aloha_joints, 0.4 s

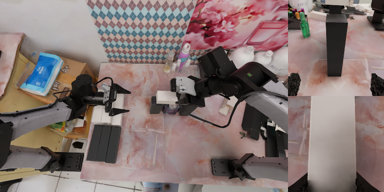R joints 36 92 87 -61 -26 -51, 255 -122 208, 3 56 -83, 100 1 4, 39. L joints -30 95 40 29 57 23, 256 85 141, 0 -97 -24, -100 0 0, 83. Camera 59 -1 725, 36 2 -93, 3 -100 -1
[-0.527, 1.663, 0.693, 0.512, 0.989, 0.397, 0.88, 0.631, 1.611, 1.515, -1.070, -0.449, -0.882, 0.42]

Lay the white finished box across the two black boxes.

[-0.527, 1.663, 0.693, 0.512, 0.989, 0.397, 0.88, 0.633, 1.597, 1.501, -1.061, -0.435, -0.857, 0.39]
